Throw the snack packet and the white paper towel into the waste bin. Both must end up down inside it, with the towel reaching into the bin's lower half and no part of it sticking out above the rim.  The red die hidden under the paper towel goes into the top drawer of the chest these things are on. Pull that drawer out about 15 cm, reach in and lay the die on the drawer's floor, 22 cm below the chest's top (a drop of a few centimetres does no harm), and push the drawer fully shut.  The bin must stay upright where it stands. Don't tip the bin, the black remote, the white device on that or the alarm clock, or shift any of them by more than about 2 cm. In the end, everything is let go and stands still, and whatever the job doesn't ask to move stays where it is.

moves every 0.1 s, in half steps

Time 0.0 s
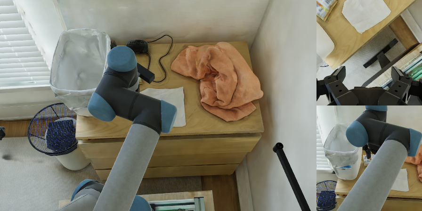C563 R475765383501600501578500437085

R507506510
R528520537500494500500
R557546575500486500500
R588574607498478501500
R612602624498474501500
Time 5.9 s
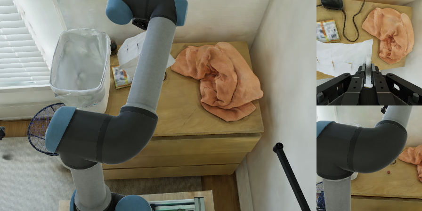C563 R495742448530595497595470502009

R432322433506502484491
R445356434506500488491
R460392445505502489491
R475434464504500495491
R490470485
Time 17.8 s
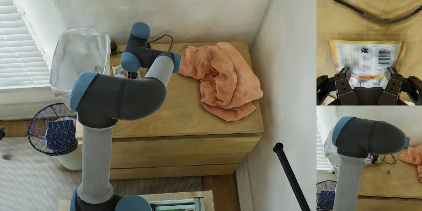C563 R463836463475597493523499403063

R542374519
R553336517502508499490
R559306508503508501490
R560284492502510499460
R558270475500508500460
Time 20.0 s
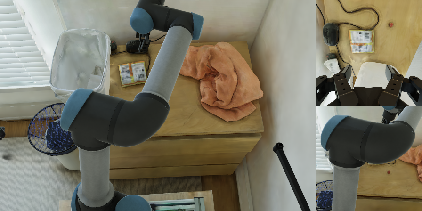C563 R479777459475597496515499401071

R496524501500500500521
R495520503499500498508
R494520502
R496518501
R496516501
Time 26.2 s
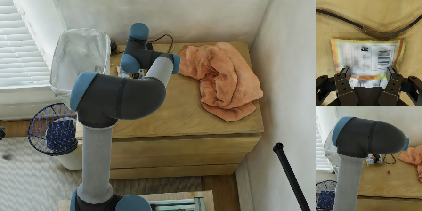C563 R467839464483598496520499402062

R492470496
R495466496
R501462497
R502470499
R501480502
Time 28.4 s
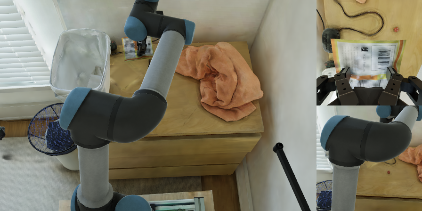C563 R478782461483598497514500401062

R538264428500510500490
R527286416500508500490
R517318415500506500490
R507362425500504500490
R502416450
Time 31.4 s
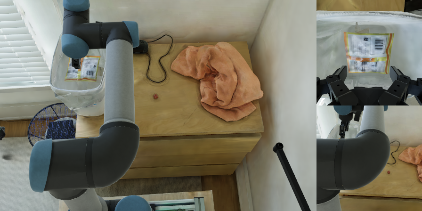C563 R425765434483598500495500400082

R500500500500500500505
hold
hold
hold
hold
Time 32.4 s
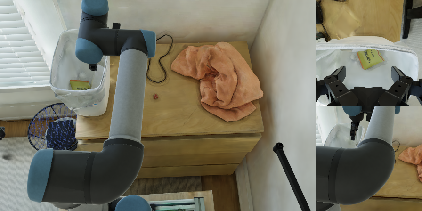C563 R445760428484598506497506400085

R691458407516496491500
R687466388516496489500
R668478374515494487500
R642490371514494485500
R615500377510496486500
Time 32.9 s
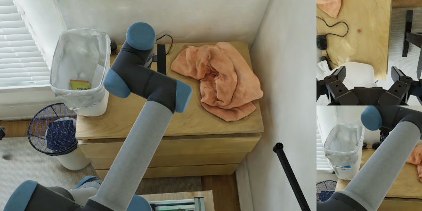C563 R483754403492598518502518402085

R587508394508498487500
R560510418505498489500
R534510447504498492500
R515506475
R503504493
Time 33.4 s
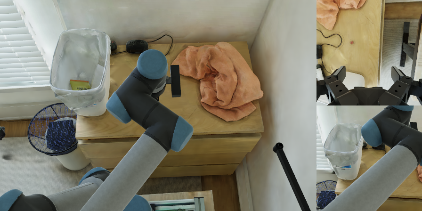C563 R494755389499598521505521402085

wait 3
R507506503
R523520516
R549540532502500503500
R575566548503500505500
R599588556506498508500
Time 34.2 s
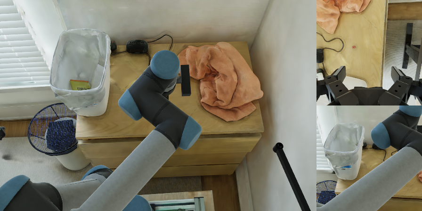C563 R503763395497597523504523403085

R618608555507498507500
R636626545510498508500
R645644534512500506500
R649656516513500508500
R646664497516500506500
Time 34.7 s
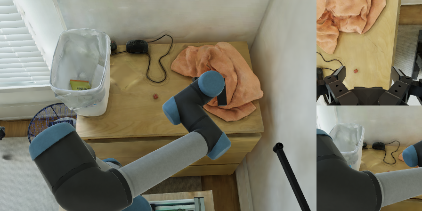C563 R534794403492595532504532405085

R638666478518500505500
R624666461519502504500
R607660448520502501500
R589650436519502499500
R570636432519502496500
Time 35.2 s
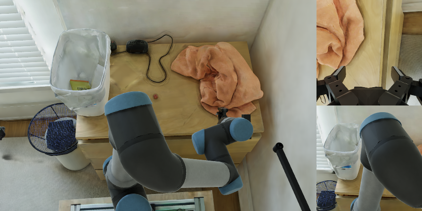C563 R560829393491589546503546411085

R553618432517504496500
R536600436518504495500
R525582444514504495500
R514564454513502494500
R509546467508502494500
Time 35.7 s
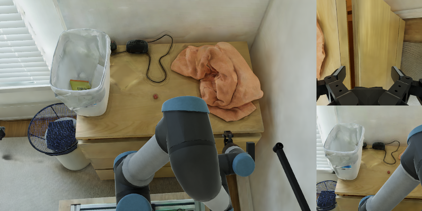C563 R567848381496583555503555417085

R505528479505500497500
R502512492
R499504496
hold
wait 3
R499508506
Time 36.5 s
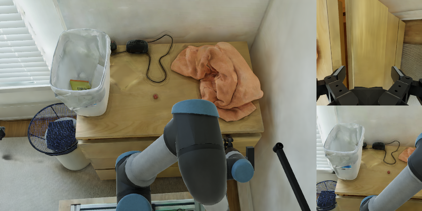C563 R568852378498582557503557418085

R498514511
R499520516
R500520514
R501520516
R501518516
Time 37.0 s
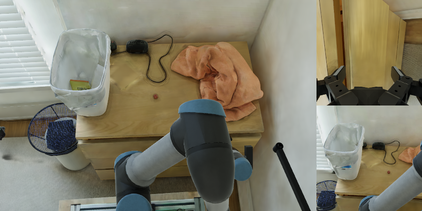C563 R567855381497582557503557418085

R501518516
R501518516
R500518514
R500518514
R500514510
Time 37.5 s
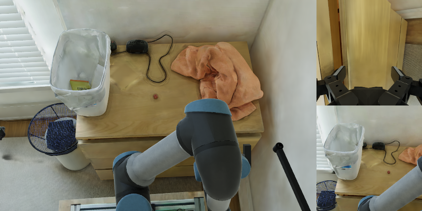C563 R567860384497582557503557418085

R502512506
R501508502
R503508501
R502508496
R502508492
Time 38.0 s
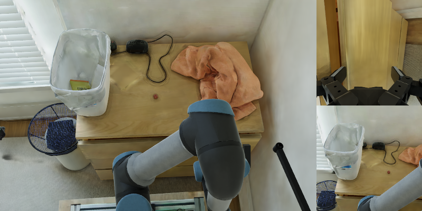C563 R567861384497582557503557418085

R503508486
R502506482
R503506476
R501504473
R501502470
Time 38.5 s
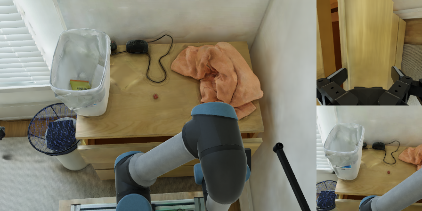C563 R568862380497582557504557418085

R502500467
R502500464
R502500464
R502500464
R502500464
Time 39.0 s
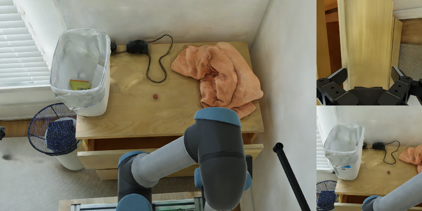C563 R568862373497582557503557418085

R502500464
R502500467
R503500466
R502500464
R502500464
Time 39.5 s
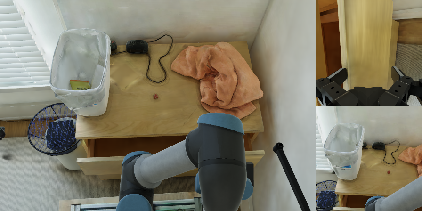C563 R568862365497582558503558418085

R502500464
R502502464
R501502463
R502500464
R503500469
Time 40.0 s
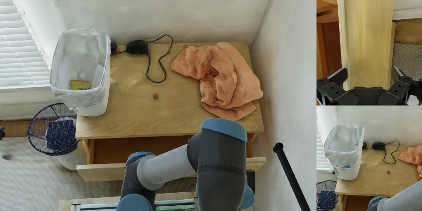C563 R569862358497582558503558418085

R503500469
R502500467
R502500467
R502500472
R502500474
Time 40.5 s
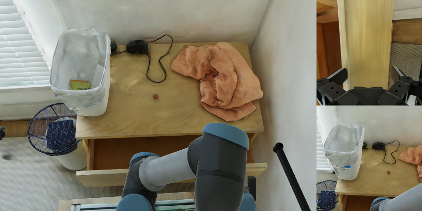C563 R569862352497582558503558418085

R502500474
R501500480
R502494479
R502486474
R502484474
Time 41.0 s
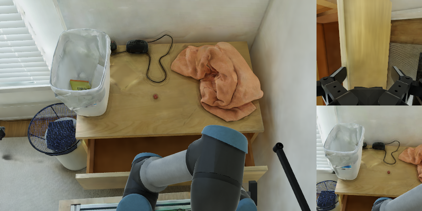C563 R569861347497582557503557418085

R501480484
R502474496
R502472499
R502482499
R500492500
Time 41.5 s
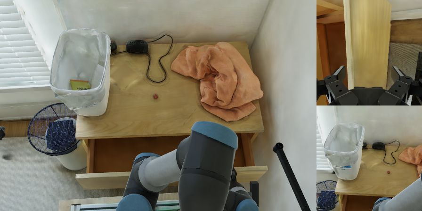C563 R569857346497582557503557418085

hold
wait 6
R499494506497498502500
R491474523488488504500
R480440548475476503500
R463402574463464499500
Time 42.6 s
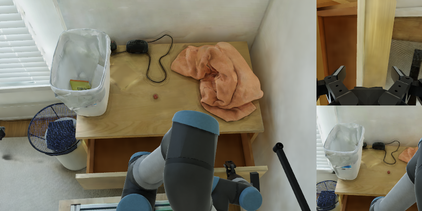C563 R566850351491587548510549413085

R445368586457460493500
R426342590453458489500
R408330581456460482500
R401336564462466480500
R409362541472474480500
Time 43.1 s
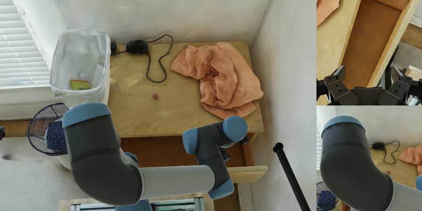C563 R547815369491599513541515410085

R437408522483484485500
R472458509493492493500
R495490503
hold
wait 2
R500500510500492500500
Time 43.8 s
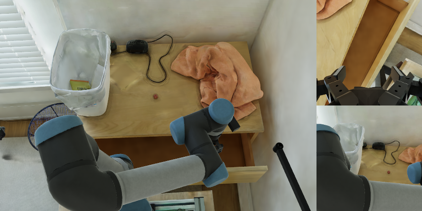C563 R542807371495600507546509412085

R493502539501472497500
R481506581499446496500
R463512623498420494500
R441522655497400495500
R413532674497384492500
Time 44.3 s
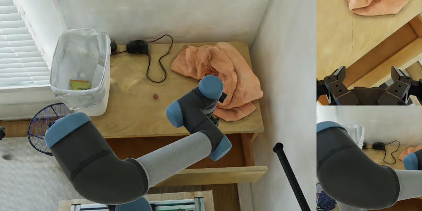C563 R534809394496600504585506448085

R384542684497378492500
R361548679498380494500
R347554662497388495500
R349554633499402496500
R368548598499424496500
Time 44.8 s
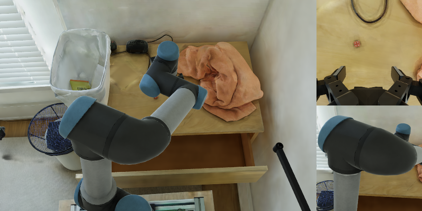C563 R502820430499600500595501533085

R414532559501452497500
R461514524499478498500
R490504507500494500500
hold
hold
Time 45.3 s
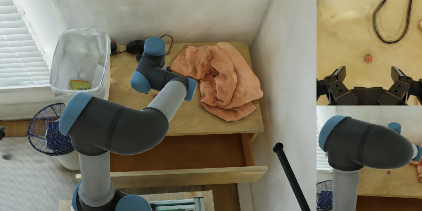C563 R494823436500600500589500546085

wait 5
R501534502
R499598503
R497622499
R497582495
R499524496
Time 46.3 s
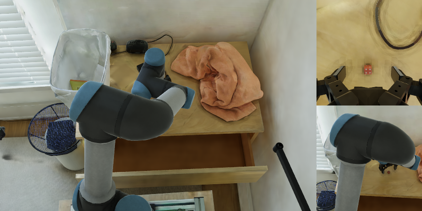C563 R494839436500600500589500547085

hold
hold
hold
R501500497499500498460
R499498498500500500460
R499498498500500500460
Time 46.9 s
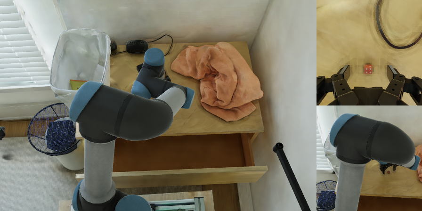C563 R494839436500600500588500547061

R500498500500500500460
R502500499499500498460
R500500500500500500460
R498500501500500500467
R498500501500500500482
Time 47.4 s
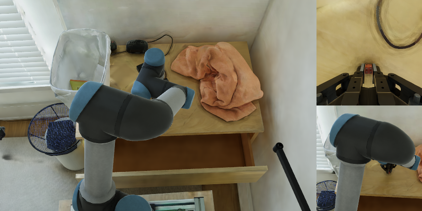C563 R494839436500600500588500547013

R500500500500500500487
R500500500500500500487
R500500500500500500487
R510472486500506500490
R527416455500516500490
R539368422500524500490
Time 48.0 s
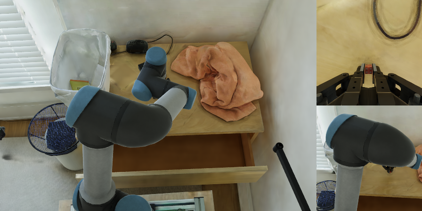C563 R497831431500600500591500541013

R533380424500522500490
R517436457500512500490
R505484487
hold
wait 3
R512502496500502500490
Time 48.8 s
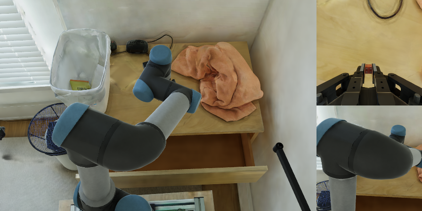C563 R500819423500600500594500535013

R549506486500506500490
R599512468500510500490
R648520447500514500490
R680524422500518500490
R696528397500520500490
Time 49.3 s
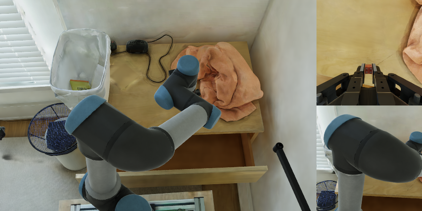C563 R528823413500600500597500525013

R698530371500522500490
R687532352500522500490
R666530342500522500490
R638528344500520500490
R609524359500516500490
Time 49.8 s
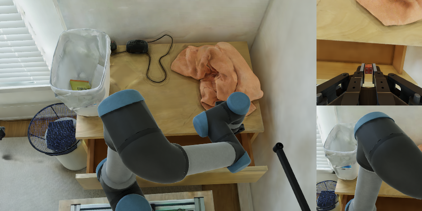C563 R566829379501600500600499508013

R577520386501512502490
R545512428499508503490
R517506469
R504504492
hold
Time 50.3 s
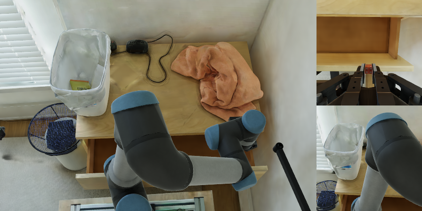C563 R574830367500600500600500503013

hold
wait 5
R504512502
R514548510
R524600517
R529648524
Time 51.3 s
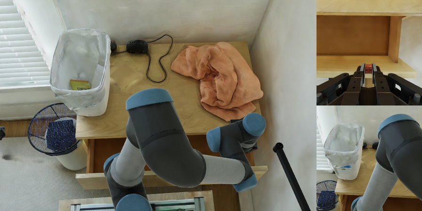C563 R577842369499600500600501503013

R520680525
R505696521
R487696516
R475678510
R469642504
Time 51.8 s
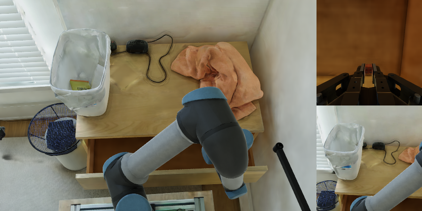C563 R576884372499600500600501503013

R477590501
R488540501
R497508502
hold
hold
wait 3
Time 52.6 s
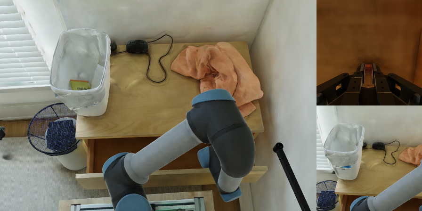C563 R574892372499600500600501503013

R499496503502500499522
R501494502502500499522
R501494502500500500522
R502496499499500498514
hold
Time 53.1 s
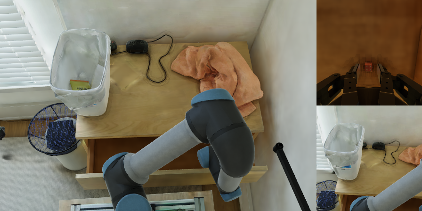C563 R574892372500600500600500503035

hold
hold
hold
R506486501
R517448500
R528394498
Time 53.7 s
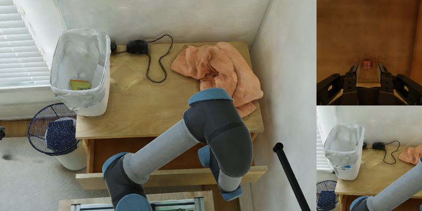C563 R575886372500600500600500504035

R533344492
R525312483
R510300476
R491304470
R477324467
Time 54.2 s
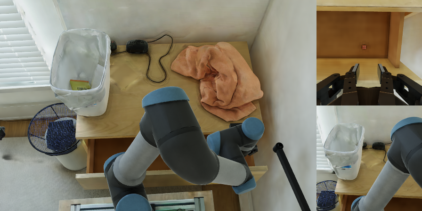C563 R578844368500600500600500504035

R470362470
R476414480
R488464489
R497492495
hold
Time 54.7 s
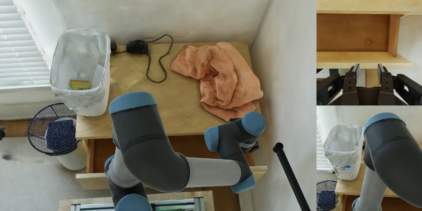C563 R574829365500600500600500504035

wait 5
R502518489505500504500
R508560465518498509500
R512606436536498514500
R508630419550500509500
R501620417557502502500
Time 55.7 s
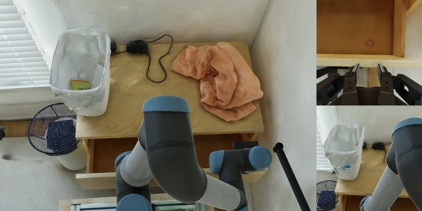C563 R576847353494597523600505505035

R495590433551504494500
R497552456536502492500
R498522482517502496500
R499506496
hold
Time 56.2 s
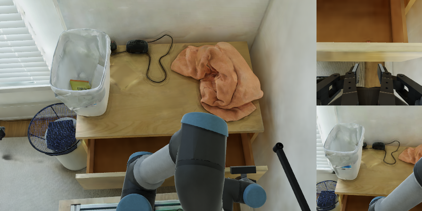C563 R575856346498591542600500504035

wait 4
R499500513
R500500524
R498500533
R499500534
R499500534
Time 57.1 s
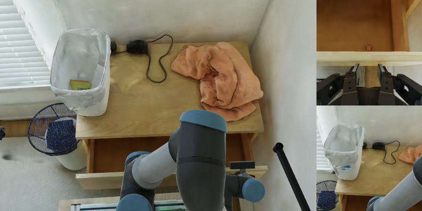C563 R575856351498591542600501503035

R499500534
R499500534
R500500532
R500500532
R501500533
